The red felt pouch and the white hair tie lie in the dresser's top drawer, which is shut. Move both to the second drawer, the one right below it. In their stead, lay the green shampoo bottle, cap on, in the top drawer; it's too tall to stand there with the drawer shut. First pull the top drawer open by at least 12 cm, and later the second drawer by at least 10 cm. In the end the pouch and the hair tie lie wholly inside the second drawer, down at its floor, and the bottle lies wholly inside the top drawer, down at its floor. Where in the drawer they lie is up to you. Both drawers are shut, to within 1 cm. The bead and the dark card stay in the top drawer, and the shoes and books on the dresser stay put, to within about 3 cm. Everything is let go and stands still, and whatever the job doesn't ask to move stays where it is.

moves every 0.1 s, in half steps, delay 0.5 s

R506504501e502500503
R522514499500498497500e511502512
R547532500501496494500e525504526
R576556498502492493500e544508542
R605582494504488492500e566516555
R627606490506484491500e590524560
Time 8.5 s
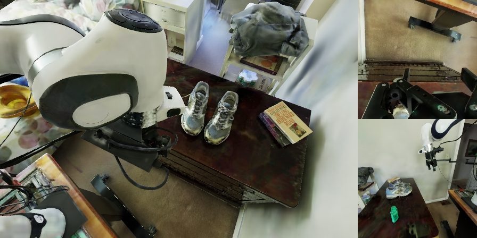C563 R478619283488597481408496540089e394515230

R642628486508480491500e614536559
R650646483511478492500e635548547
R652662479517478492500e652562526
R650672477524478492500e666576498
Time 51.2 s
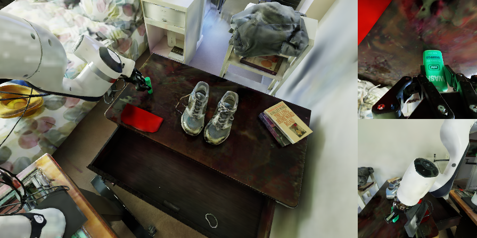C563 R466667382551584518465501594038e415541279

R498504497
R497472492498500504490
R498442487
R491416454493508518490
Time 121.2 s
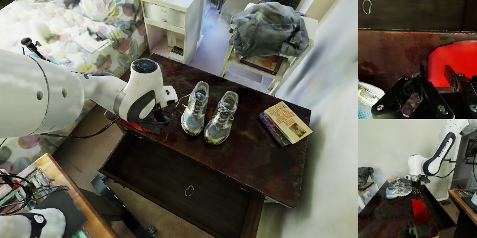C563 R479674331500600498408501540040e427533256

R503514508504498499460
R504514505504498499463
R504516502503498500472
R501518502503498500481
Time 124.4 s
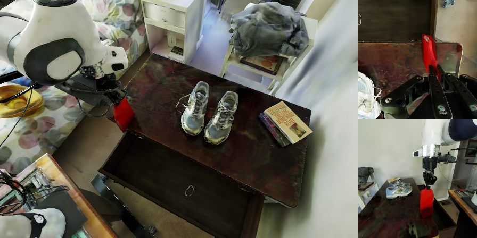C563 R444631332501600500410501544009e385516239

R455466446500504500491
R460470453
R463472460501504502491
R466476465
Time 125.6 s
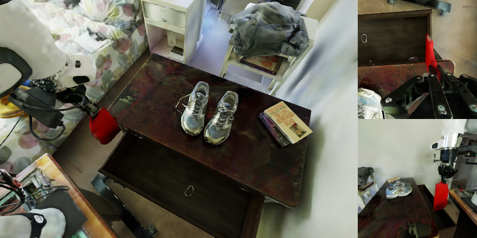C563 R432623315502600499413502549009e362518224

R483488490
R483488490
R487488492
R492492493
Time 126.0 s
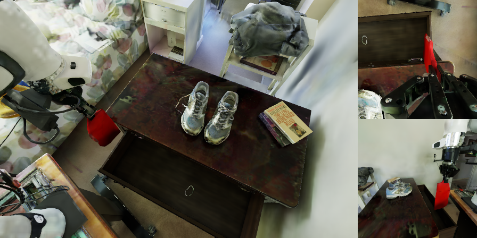C563 R431622313502600499413502550009e360519222

R496496495
hold
hold
hold
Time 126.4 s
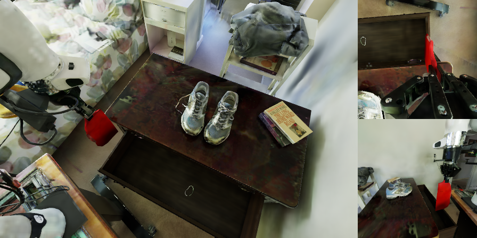C563 R430621313500600500413500550009e359519222

hold
hold
hold
hold
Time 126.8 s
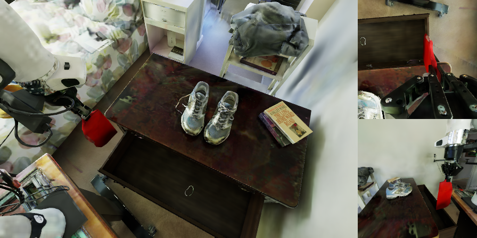C563 R429620312500600500413500550009e357520220

hold
hold
hold
hold
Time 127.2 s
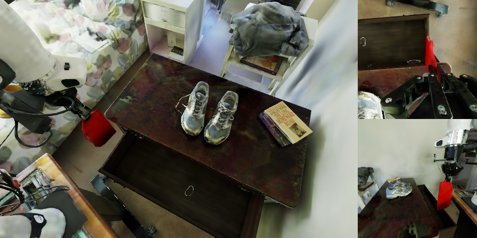C563 R429620312500600500413500550009e357520220

hold
R502500503
R502528503
R502558503
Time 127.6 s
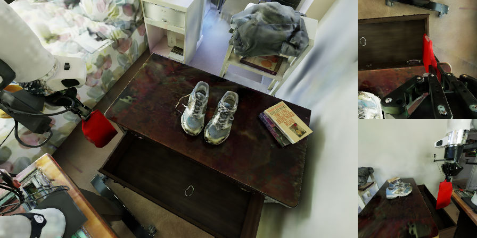C563 R429620312500600500413500550009e357520220

R504586505
R501578504
R500584503
R501584504
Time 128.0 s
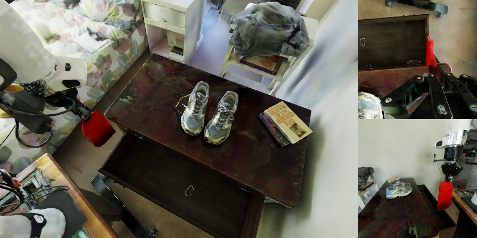C563 R429621312500600500413500550009e359519221

R501594504
R500576503
R500580503
R501584504
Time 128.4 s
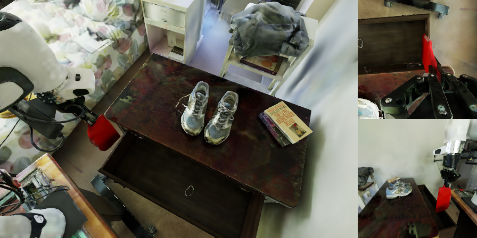C563 R429632312499600499413499550009e363518225

R501594504
R498578501
R500582500
R501584502
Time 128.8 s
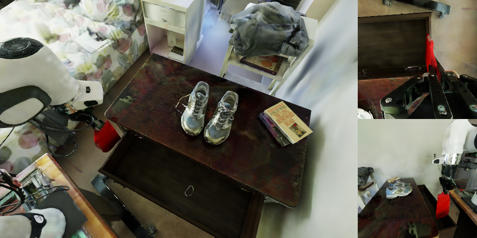C563 R429644312499600499413499549009e369516230

R502594503
R498578504
R496584505
R495588506
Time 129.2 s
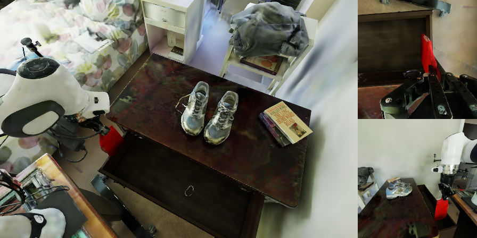C563 R429655312498600500413498550009e378516236

R493596508
R489580508
R488584511
R492586513
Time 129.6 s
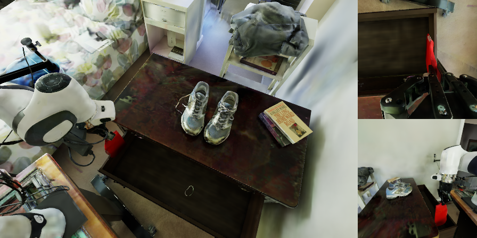C563 R430667311499600499413500550009e390517243

R495596516
R489578516
R508572504
R531562494
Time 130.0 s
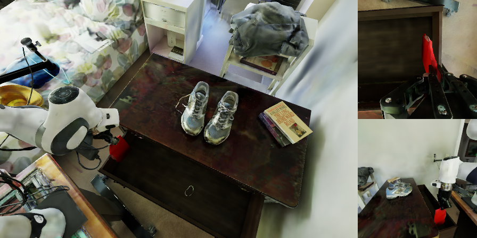C563 R430679310501600499413501549009e404521250

R549558486
R561546475
R566538471
R569530469
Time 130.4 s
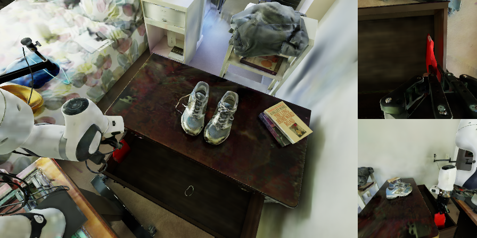C563 R431691310500600499413500550009e416527256

R552520479
R553524478
R554530475504494499491
R563538471504494499491
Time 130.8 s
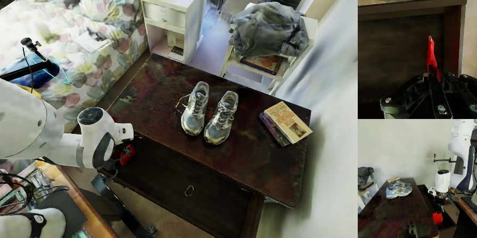C563 R440698305500600498414501552009e423532259

R548534477
R547544480
R546552481
R552560479
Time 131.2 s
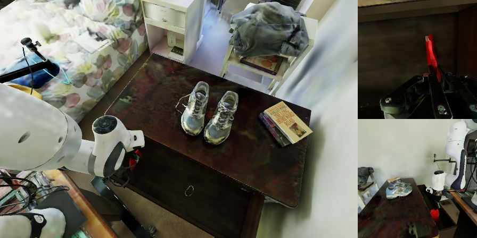C563 R450701299500600498414501552009e429535258

R539552486
R540558487
R542562486
R550570483
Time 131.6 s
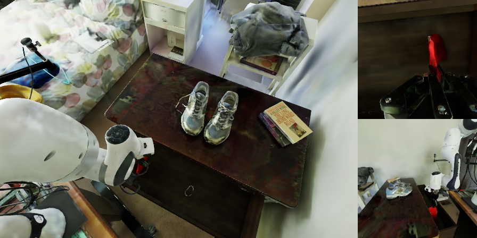C563 R459706294500600498414501552009e435540257

R539558488
R540562487
R544564485
R550570483
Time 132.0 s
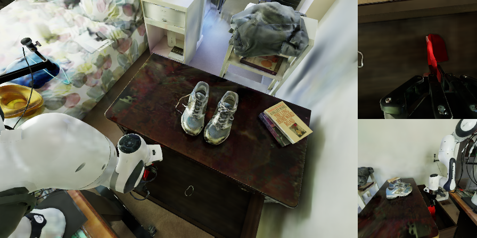C563 R466714289500600498414501552009e442547257

R539558488
R542562489
R543566488
R551572484
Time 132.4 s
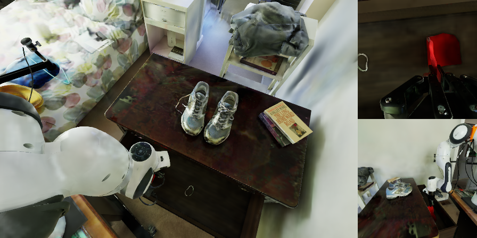C563 R473722285500600498414501552009e448555257

R540560490
R542562489
R543566490
R547568490
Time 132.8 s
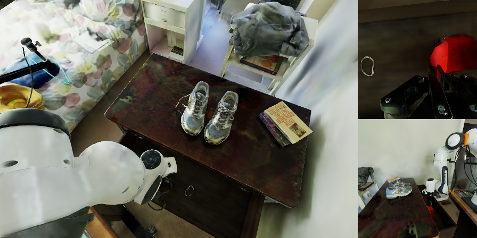C563 R481730281500600498414501552009e454563254

R541562492
R532556493
R517538502500496500533
R506522511498496501533
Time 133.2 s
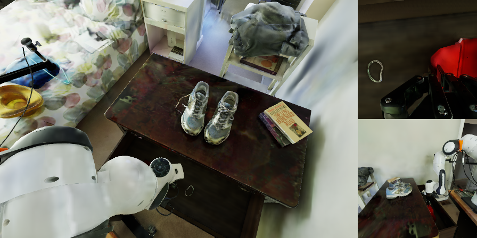C563 R488739276500600499414501552009e459572251

R496510515498496501532
R494504515498496501523
R492502513498496501515
R492502509498496501506
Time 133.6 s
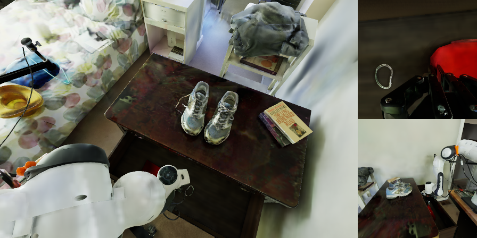C563 R495746273501600500414501552009e462579247

R492502509
R494502505
R497502502
hold
